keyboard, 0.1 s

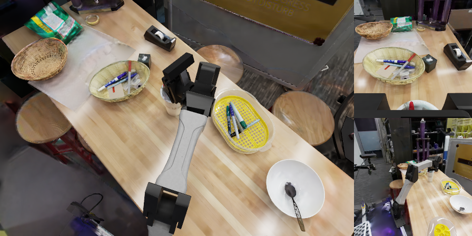R -28 650 423, -64 39 66, 72 -1 70, 26. Camera 786, 0 90 43, 100 0 0

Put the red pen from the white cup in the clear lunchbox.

> x1
